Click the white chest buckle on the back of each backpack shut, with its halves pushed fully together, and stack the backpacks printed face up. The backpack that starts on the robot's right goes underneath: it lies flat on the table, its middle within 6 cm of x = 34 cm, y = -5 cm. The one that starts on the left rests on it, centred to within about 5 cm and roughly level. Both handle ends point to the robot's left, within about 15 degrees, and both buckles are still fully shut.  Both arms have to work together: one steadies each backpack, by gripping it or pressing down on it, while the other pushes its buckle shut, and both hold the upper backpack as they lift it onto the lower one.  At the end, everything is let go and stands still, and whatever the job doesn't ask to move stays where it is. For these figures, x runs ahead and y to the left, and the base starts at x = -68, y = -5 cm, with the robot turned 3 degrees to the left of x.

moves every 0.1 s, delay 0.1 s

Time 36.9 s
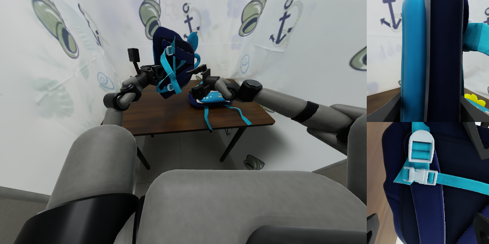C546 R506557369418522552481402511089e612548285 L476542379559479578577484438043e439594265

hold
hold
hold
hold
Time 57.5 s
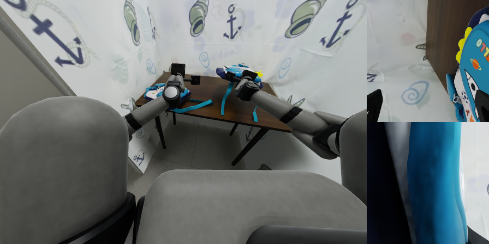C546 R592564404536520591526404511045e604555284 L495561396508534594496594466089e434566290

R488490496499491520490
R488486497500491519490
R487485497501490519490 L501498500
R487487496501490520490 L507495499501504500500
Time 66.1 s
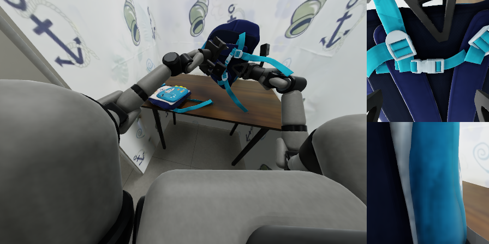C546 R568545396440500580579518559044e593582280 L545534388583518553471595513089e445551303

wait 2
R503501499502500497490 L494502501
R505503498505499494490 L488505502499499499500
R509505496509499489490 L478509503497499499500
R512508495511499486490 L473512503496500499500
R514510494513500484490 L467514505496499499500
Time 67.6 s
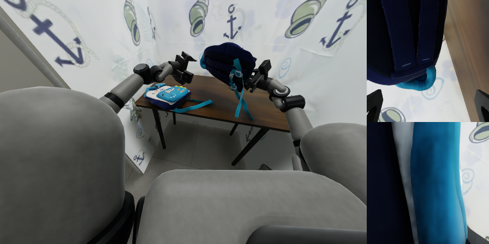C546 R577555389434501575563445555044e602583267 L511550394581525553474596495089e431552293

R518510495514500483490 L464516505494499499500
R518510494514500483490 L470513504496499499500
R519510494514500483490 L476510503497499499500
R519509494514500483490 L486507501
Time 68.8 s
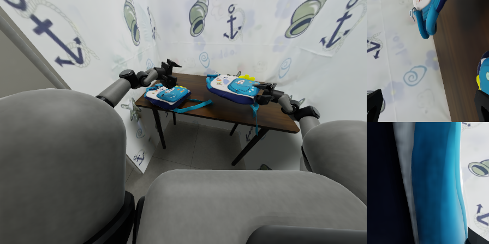C546 R593570381433509573499401512044e604579269 L495557396580527553476596486089e428552291

R506493499505500498490
R505494500
R505493501
R504493501
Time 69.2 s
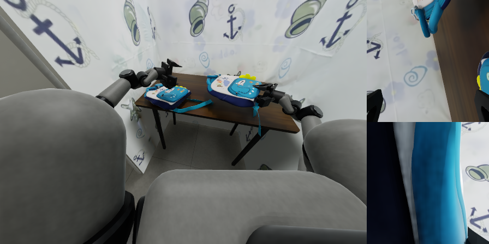C546 R593570381433509573494400507044e603578270 L495557396580527553477596486089e428552291

R504493500
R504493500
R503494500
R502496500
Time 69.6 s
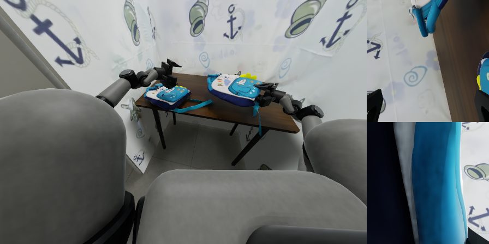C546 R594570381433508574495400506044e603578270 L495557396580527553476596486089e428552291

R501497500
R501497500
R500498500
hold
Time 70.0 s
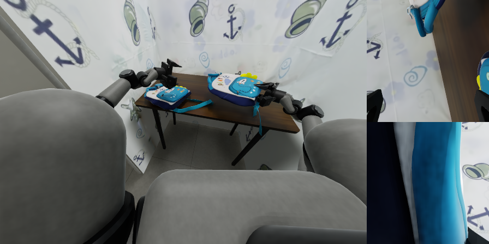C546 R594569381433507574495400506044e603578271 L495557396580527553476596486089e428552291

B500494505
B502490511
B504485516
B505482519
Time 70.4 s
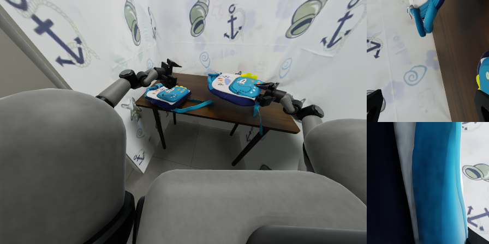C546 R594569381432507573495400506044e604578271 L495557396580527553477596486089e428552291

B506481519
B507481519
B507481519
B507482519
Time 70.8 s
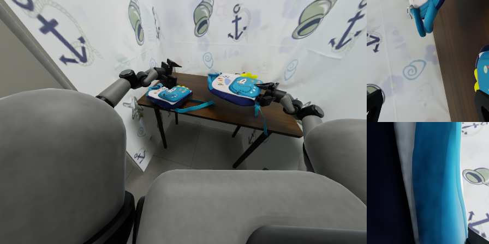C546 R596569381431507572495400505044e607579271 L496558394579527555477596486089e431552288

B507482519
B507482519
B507481519
B507481519
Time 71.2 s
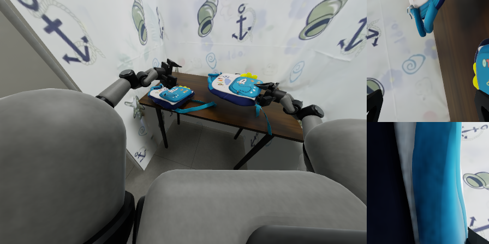C547 R597571382433507574495400506044e606580272 L497559398580527553476596486089e430554293

B507481519
B507481519
B507481519
B507481519
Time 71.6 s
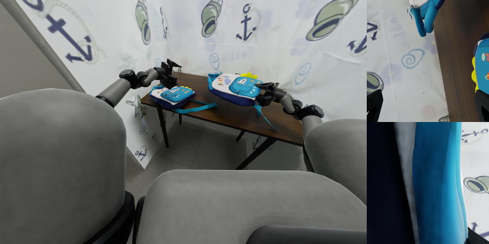C547 R598573385432507573495400505044e609582275 L498562399580527554477596486089e433556292

B506481519
B506481519
B506482519
B507482519
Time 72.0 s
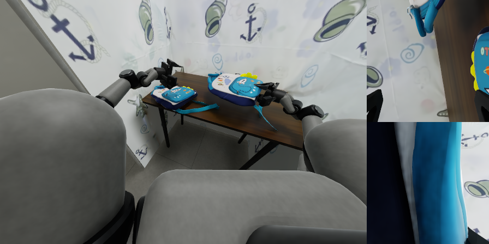C547 R596572382433507573495400506044e605581271 L497560397580527553477596486089e430555291

B507482519
B507481519
B507481519
B507481519
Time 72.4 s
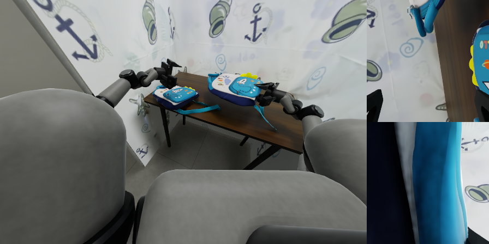C546 R596569385431507572495400505044e607578275 L496558398579527555477596486089e431552291

B507481519
B507481519
B507481519
B506481519
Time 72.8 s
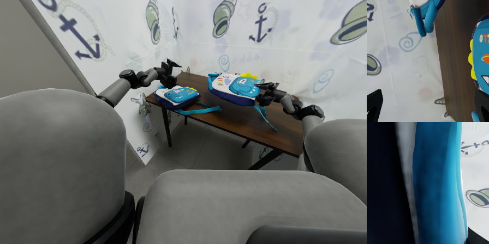C547 R589571386432507573495400506044e599581275 L489560400580527554477596486089e423554294

B506481519
B506481519
B507481519
B507481519
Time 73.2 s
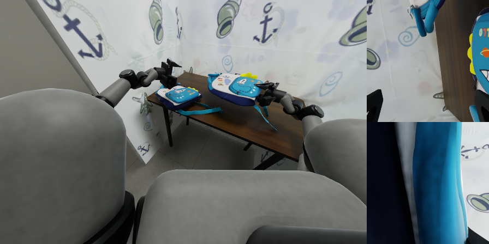C547 R592575382432507573495400506044e602584271 L492563396580527554477596486089e426558290

B507481519
B507481519
B506481519
B506481519
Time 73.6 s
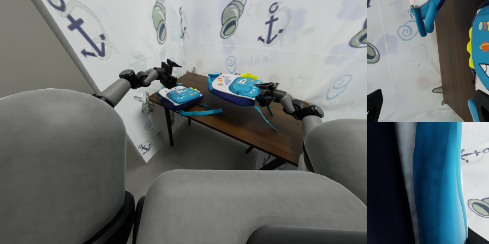C546 R590572381432507573495400506044e601581271 L490561395580527554477596486089e424555289

B506481519
B507481519
B507481519
B505486513
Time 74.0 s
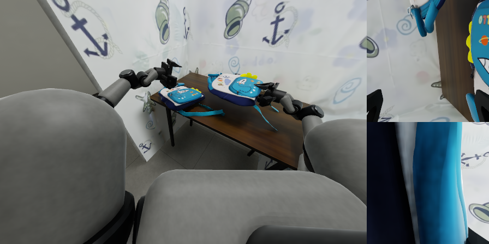C546 R595572384432507573495400506044e606581274 L495560398580527554477596486089e429555292

B503491508
B502495503
hold
hold
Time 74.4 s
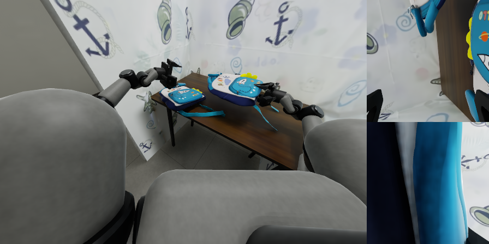C547 R597571380433507574495400506044e606580270 L498559396581527552476596486089e430554291

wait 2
R501504501499500499490 L495501497499499500500
R501509501497500498490 L489503493
R501517502496500496490 L480506488499496500500
R501521503495499494490 L474507484500495499500
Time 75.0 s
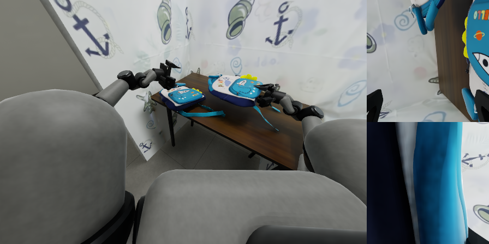C547 R598574381434510575494400508044e606580270 L496561394580528553476596485089e428554289

R502524504494499493490 L468509481500494500500
R502524505494499493490 L464512481499493500500
R501521505495499494490 L465511479499494500500
R502518505495499495490 L465511479499494500500
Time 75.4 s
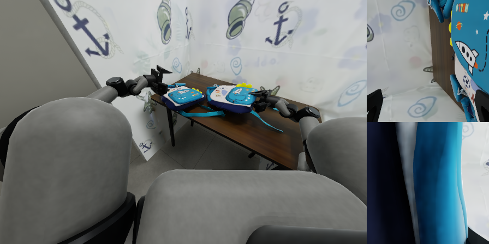C547 R599586382435522572486403517044e606578272 L484565387576527559478596484089e419551279

R501519503496499495540 L465511480499494501500
R500523501495499496540 L466510480499494501500
R500520499496500497540 L472508483500494500500
R497513499498499499522 L477506487500495500500
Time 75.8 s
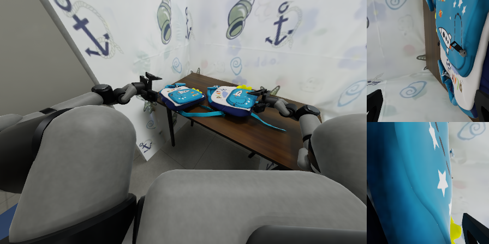C547 R601591384436528571481404521075e606575275 L472569379572528564480596481089e412544269

R497506499500499500507 L486503492
R498502500 L492501496
R498502500 L498498498
R498503499 L500498499
